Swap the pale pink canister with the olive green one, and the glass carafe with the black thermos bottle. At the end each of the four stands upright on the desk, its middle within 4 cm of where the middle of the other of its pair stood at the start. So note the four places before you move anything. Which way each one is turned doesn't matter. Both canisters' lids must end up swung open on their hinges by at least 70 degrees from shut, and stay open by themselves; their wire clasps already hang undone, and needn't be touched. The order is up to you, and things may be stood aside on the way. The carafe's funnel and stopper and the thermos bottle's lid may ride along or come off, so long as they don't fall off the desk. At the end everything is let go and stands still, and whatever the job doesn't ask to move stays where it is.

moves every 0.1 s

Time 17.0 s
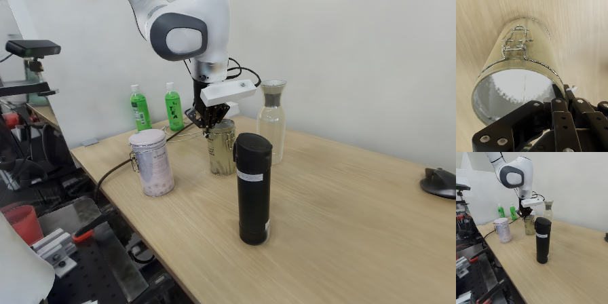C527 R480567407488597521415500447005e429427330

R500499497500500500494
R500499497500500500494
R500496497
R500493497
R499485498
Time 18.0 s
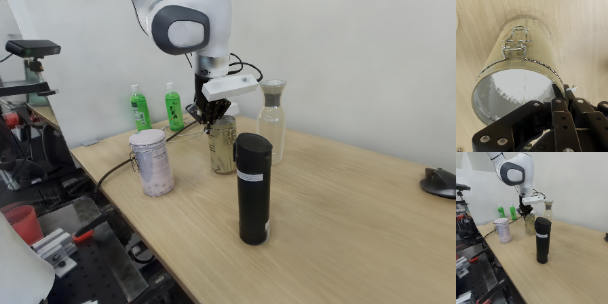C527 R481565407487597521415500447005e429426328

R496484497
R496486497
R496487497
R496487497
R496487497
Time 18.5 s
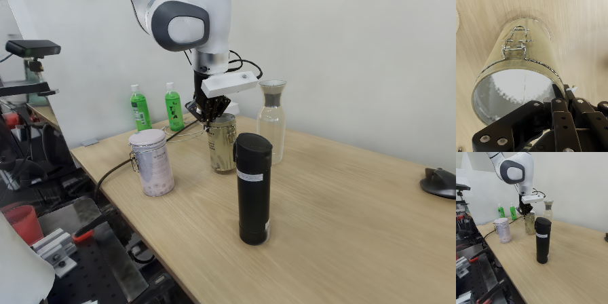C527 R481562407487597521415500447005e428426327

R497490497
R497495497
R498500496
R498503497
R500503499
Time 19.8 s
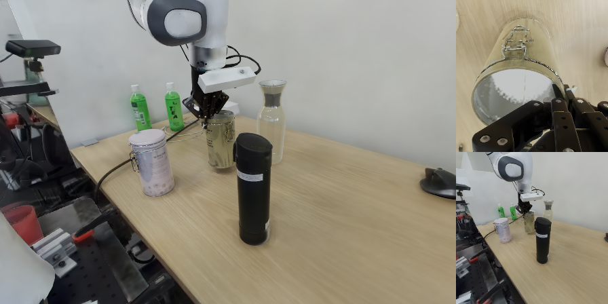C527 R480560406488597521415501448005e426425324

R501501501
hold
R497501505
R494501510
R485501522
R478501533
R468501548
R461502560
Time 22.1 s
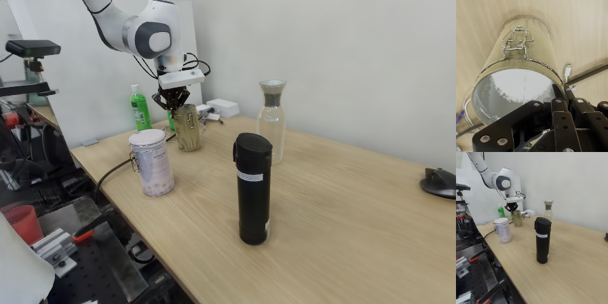C527 R446566451488597521415501448005e425435347

R500506507
R501506506
R501506506
R501506505
R500505504
R500503503
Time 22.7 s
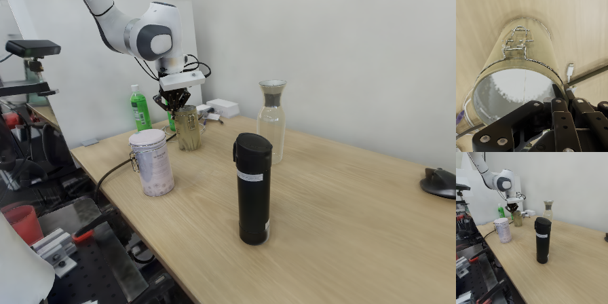C527 R447567453488597521415501448005e425436349

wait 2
R499501498
R499501498
R500500498
R500500498
R499500498
R499500498
R499500498
R499500498
R499500498499500501539
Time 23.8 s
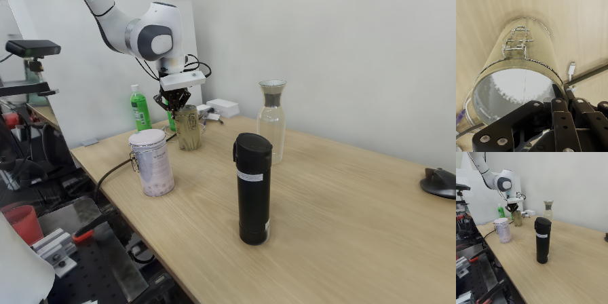C527 R447567453488597521415501448005e425437349

R499500498499500501539
R499500498499500501539
R500499499500500501525
R501492498500500500512
R502485497
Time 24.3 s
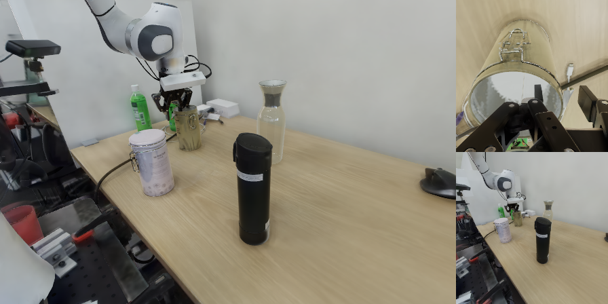C527 R447567453487597520415500448043e425436348

R505466493
R507447489
R516440485496498497500
R525441482491496493500
R540456481483493487509
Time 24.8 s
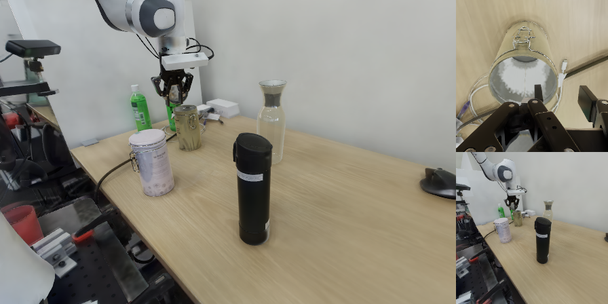C527 R451552449488598515417498444043e424432342

R551471483478493482509
R559484488474492478515
R563491493473492475507
R565495499473491473512
R566497502473491472506
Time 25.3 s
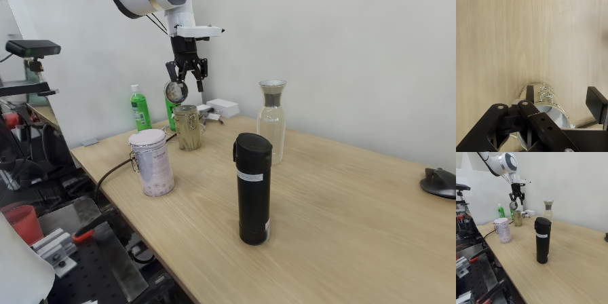C527 R468545441509599486425497434059e425434345

R567496503474491470512
R568493503475491469507
R568490503477490468512
R568488502478490467506
R566486502479489467511
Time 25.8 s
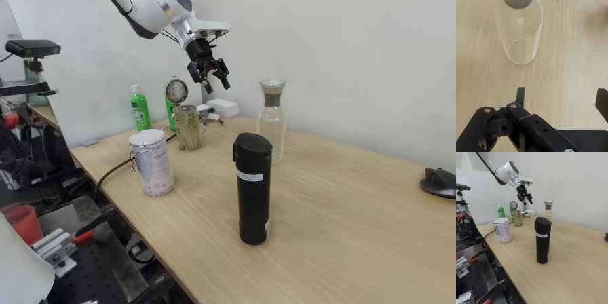C527 R494543437546578458436497423077e426447360

R563484502480489467506
R554484503483490471509
R546484504486491474500
R534485506491493479500
R525485507494494483500
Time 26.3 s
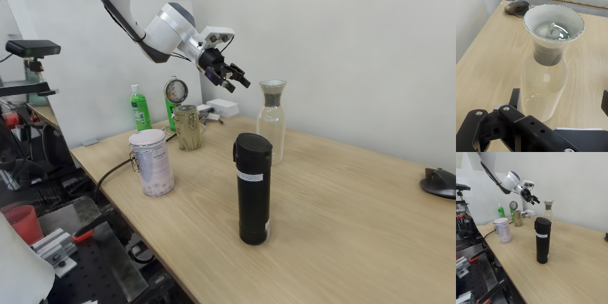C527 R510542435568555451443496418086e425455367

R516485509497496487500
R510485509499497490500
R506486510500498491500
R505487510501498492500
R505488509501498492500
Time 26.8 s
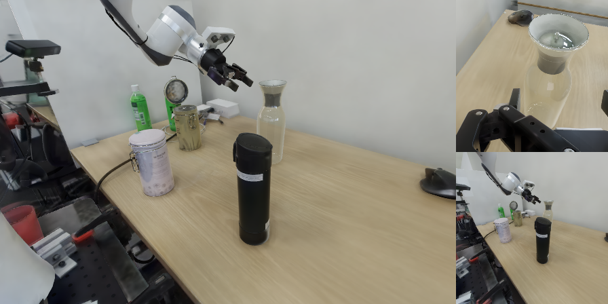C527 R513541435571550450444496417086e424456368

R505489509500498492500
R504492507501498493500
R502496505501499495500
R502499503
R502500501
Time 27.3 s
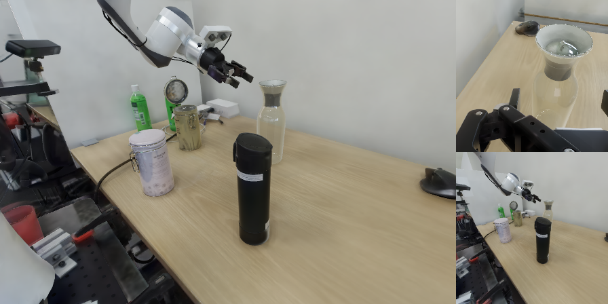C527 R514538437575545452446500416086e423457369

hold
hold
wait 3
R503503495
R507505490
R517511478
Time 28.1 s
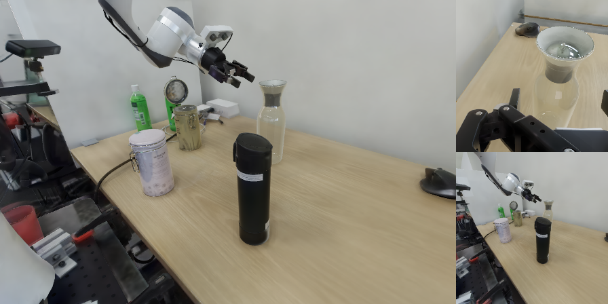C527 R515538436575545451445501416086e423457369

R526516467
R533523461
R536525458
R532522463
R526519469
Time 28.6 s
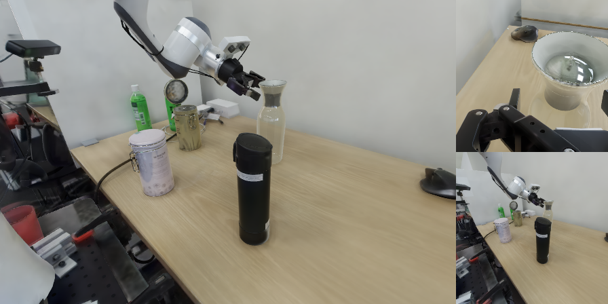C527 R529547425575544451445500417086e429457367

R516513478
R509509484
R501505490
R498502493
R496501495
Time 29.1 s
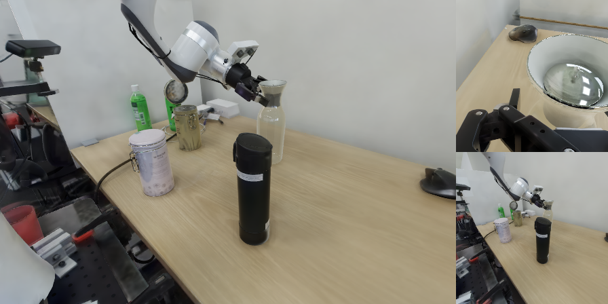C527 R534549421575544451445500417086e431457367

R496501495
R496501495
R496501495
R496499495501499501460
R496498495501499501460
R497496496500500501460
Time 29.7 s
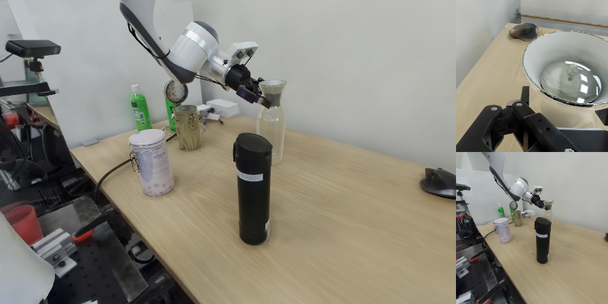C527 R533550420575545452446500416063e431456366

R497496498500500501460
R498497499500500500460
R499497501500500500460
R500494501500500500460
R500491502
R500483502
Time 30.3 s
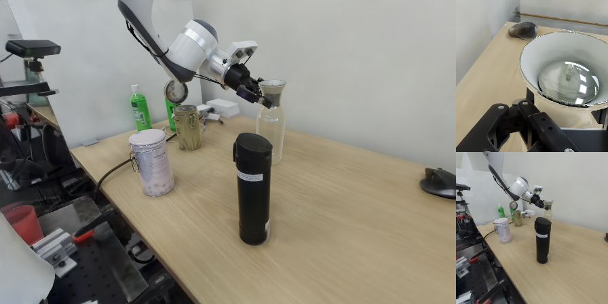C527 R533550420575546452446501416059e431454365

R500476502
R500475501
R500476500
R500482498
R500487498496500500490
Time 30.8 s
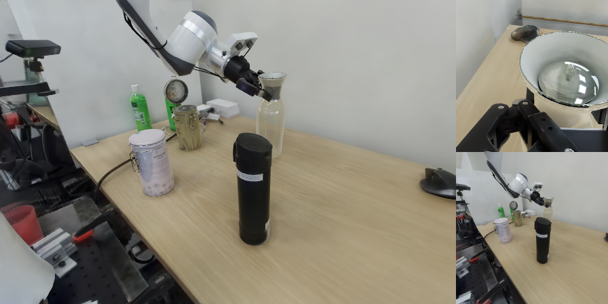C527 R533545420575547454446503416059e430452363

R500490498496500500490
R500492499496500500490
R500491500496500500490
R501491500496500500490
R501491501497500500490
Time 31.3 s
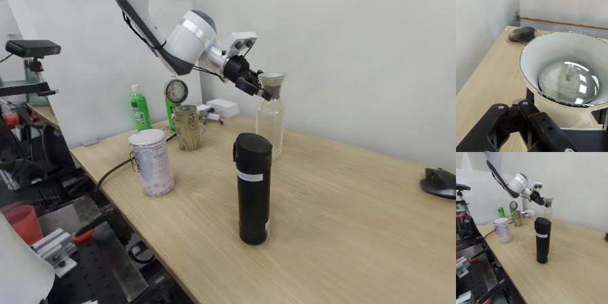C527 R532544419575546452446501416059e430451363

R502493502
R502495503
R502498503
R502500503
R502501502
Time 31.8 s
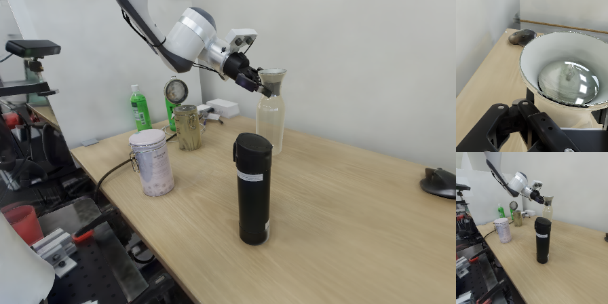C527 R533542420575545452446500416059e430451362

R501502501
R501503501
R501503501
R501503500
R502503500
R502503500
R502502500
R502502501
R502501501
hold
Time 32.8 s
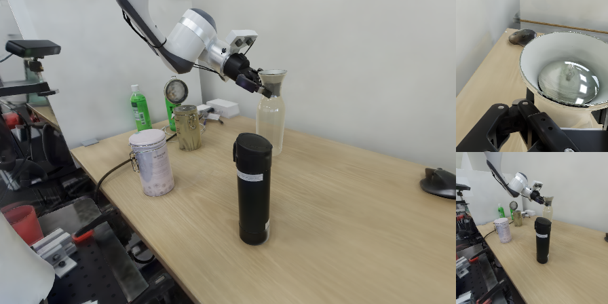C527 R533543420575545452446500416059e430452363

hold
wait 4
R500500495
R502500490
R505500476
R508500462
